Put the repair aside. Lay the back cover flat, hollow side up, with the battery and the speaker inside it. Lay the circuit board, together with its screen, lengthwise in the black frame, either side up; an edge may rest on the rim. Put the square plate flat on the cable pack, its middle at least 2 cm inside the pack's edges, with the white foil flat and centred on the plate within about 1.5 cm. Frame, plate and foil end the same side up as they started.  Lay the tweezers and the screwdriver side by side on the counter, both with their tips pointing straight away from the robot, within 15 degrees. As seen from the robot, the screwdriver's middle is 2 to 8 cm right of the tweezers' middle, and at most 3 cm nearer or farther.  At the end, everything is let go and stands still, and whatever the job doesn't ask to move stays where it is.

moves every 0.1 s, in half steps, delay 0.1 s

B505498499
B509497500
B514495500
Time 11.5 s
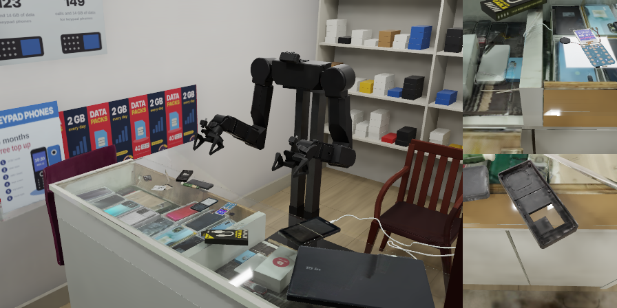C520 R467675727450565443425501566100e527683813 L551670652437535430426500567099e637683731

B518494500
B520493500
B520493500
B520493500
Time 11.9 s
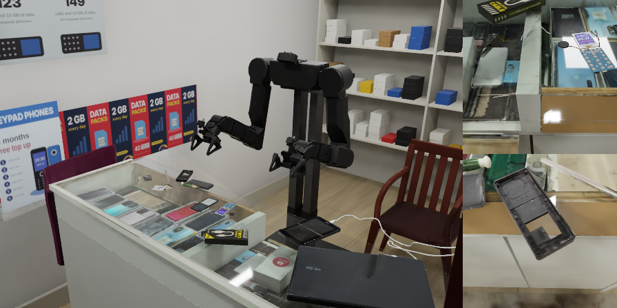C520 R464675725450565443425501566100e524683811 L548670650437535430426500567099e634683729

B520493500
B520493500
B520493500
B519493500
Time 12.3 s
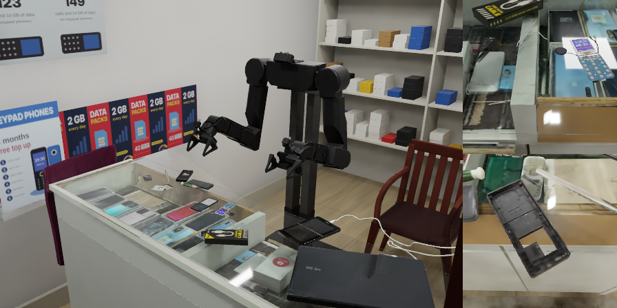C520 R460675723450565443425501566100e520683809 L544670647437535430426500567099e630683726

B519493500
B519493500
B519493500
B520493500
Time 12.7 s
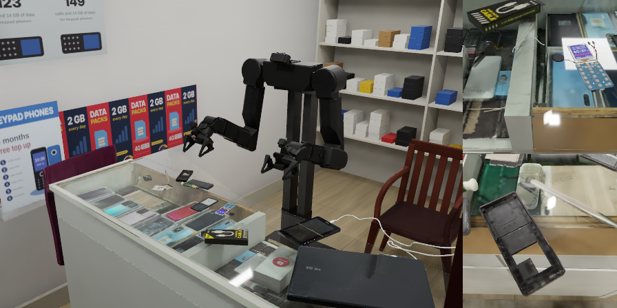C520 R455675720450565443425501566100e515683806 L540670645437535430426500567099e626683724

B520492500
B520492500
B520492500
B520493500
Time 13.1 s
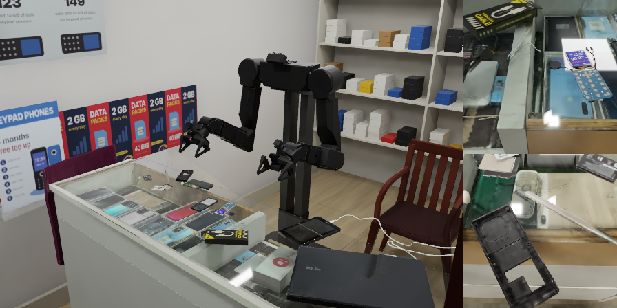C520 R451675718450565443425501566100e511683804 L535670643437535430426500567099e621683722

B520493500
B520493500
B520493500
B520493500
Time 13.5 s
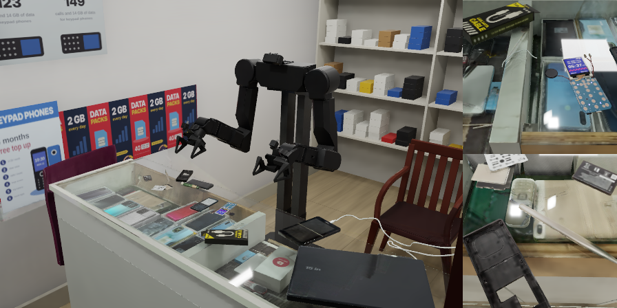C520 R447675716450565443425501566100e507683802 L531670640437535430426500567099e617683719

B519493500
B519493500
B519493500
B519493500
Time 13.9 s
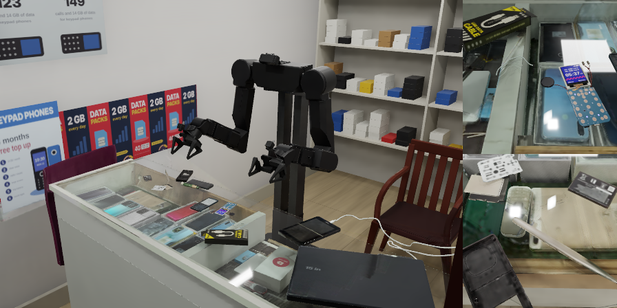C520 R443675713450565443425501566100e503683799 L527670638437535430426500567099e613683717

B520493500
B520493500
B520493500
B520493500
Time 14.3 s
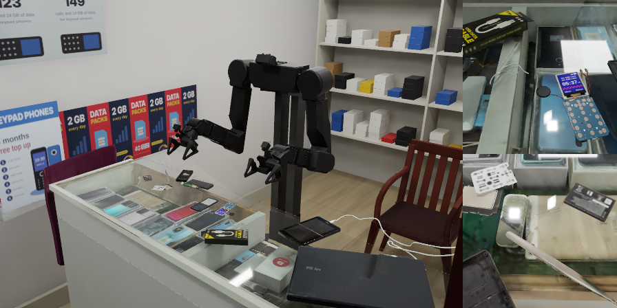C520 R438675711450565443425501566100e498683797 L523670636437535430426500567099e609683715

B520493500
B520493500
B520493500
B519492500
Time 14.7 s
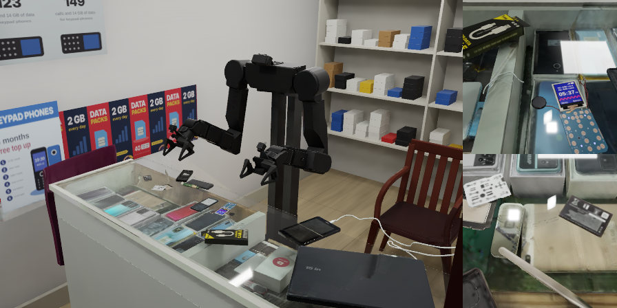C520 R434675708450565443425501566100e494683794 L518670633437535430426500567099e604683712

B519492500
B519492500
B520493500
B520493500
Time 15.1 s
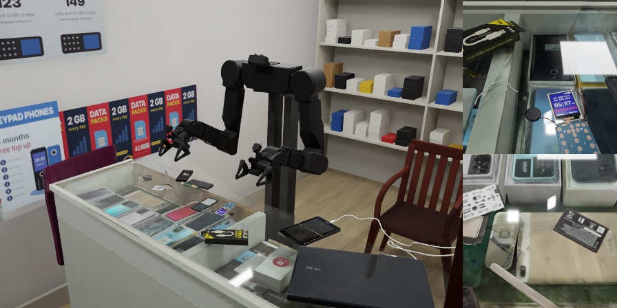C520 R430675706450565443425501566100e490683792 L514670631437535430426500567099e600683710

B520493500
B520493500
B520493500
B520493500
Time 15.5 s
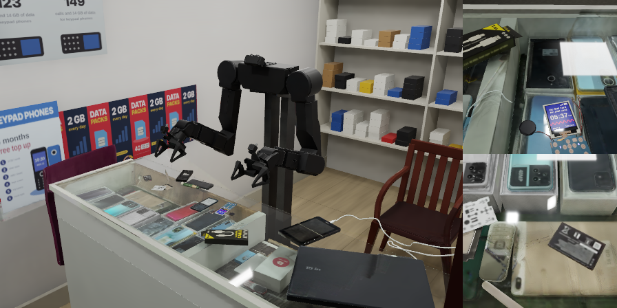C520 R426675704450565443425501566100e486683790 L510670629437535430426500567099e596683708

B520493500
B519493500
B519493500
B519493500
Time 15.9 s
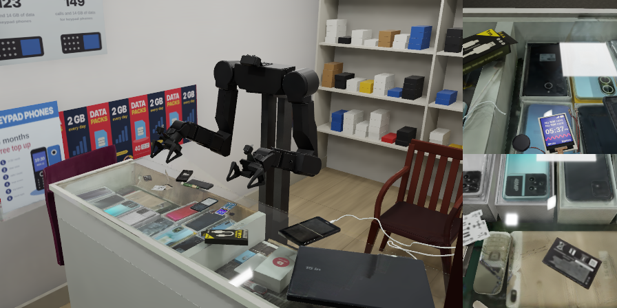C520 R421675701450565443425501566100e481683787 L505670626437535430426500567099e592683705

B519493500
B520493500
B520493500
B520493500
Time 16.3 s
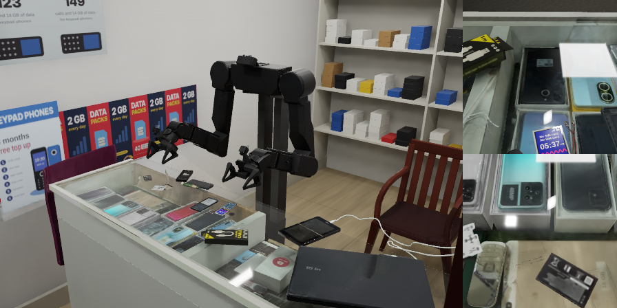C520 R417675699450565443425501566100e477683785 L501670624437535430426500567099e588683703

B520493500
B520493500
B520493500
B520492500
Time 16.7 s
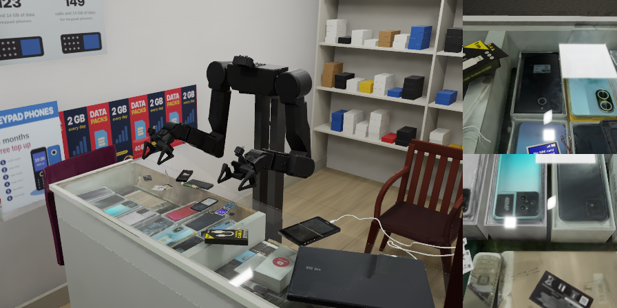C520 R413675697450565443425501566100e473683783 L497670621437535430426500567099e583683700

B520492500
B519492500
B519493500
B519493500
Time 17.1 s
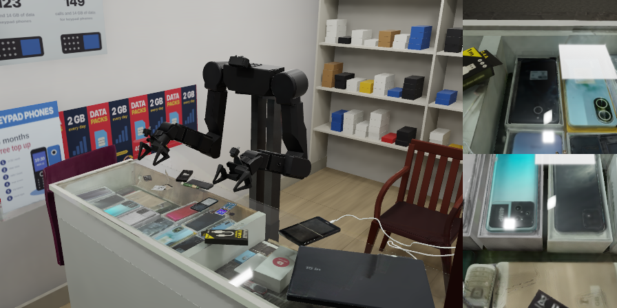C520 R409675694450565443425501566100e469683780 L493670619437535430426500567099e579683698

B520493500
B520493500
B520493500
B520493500
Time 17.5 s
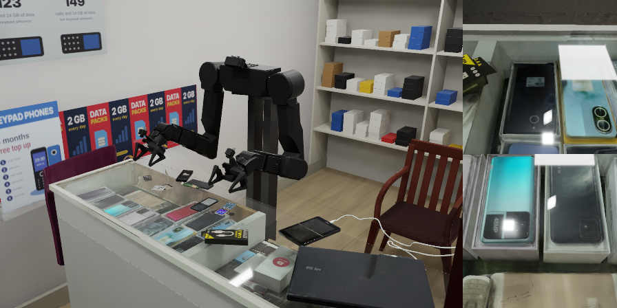C520 R404675692450565443425501566100e464683778 L489670617437535430426500567099e575683696

B520493500
B520493500
B519493500
B519493500
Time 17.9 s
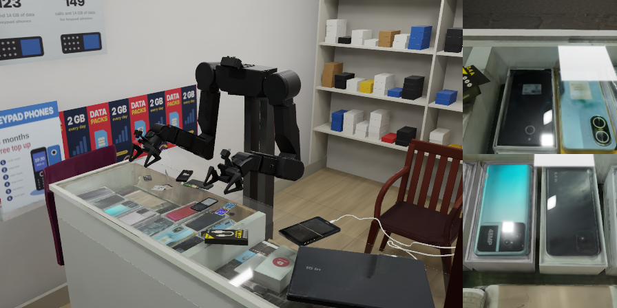C520 R400675689450565443425501566100e460683776 L484670614437535430426500567099e571683693

B519493500
B515494500
B510496500
B506497500
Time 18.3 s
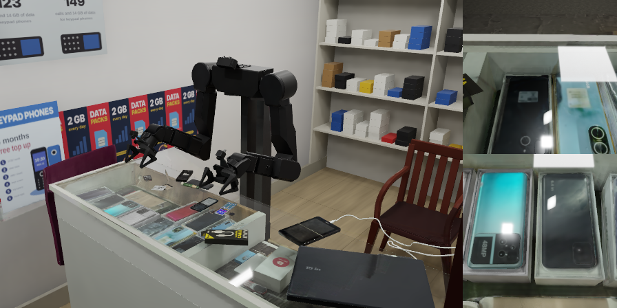C520 R396675687450565443425501566100e456683773 L480670612437535430426500567099e567683691

hold
hold
hold
hold
R526504496511484498461 L492502512505518488471
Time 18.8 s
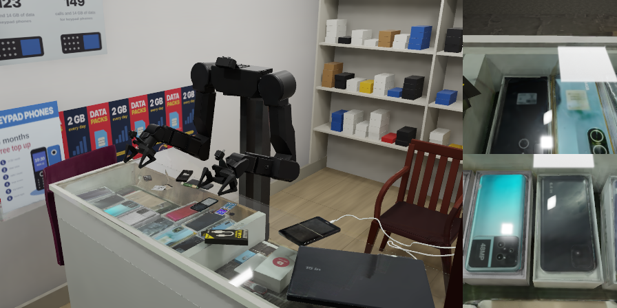C520 R396675687450565443425501566100e455683773 L480670612437535430426500567099e566683690

R550508493524468497461 L483504523511536477471
R577502488533448498475 L479490524507558472484
R593496488534434497500 L468484531506574473500
R598490481528428499500 L471494528501578480500
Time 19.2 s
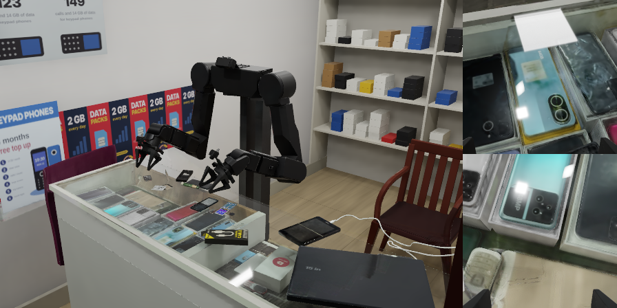C520 R409679686471579446409495542058e448680776 L475671620424550458453502588069e572678678

R599496482526426499500e350432523 L471512525505580488500
R607502483524422500500e318404514 L474526522504578499500
R596510501530418516500 L475526517505576512500
R616510486526424514500 L475530520507572523500
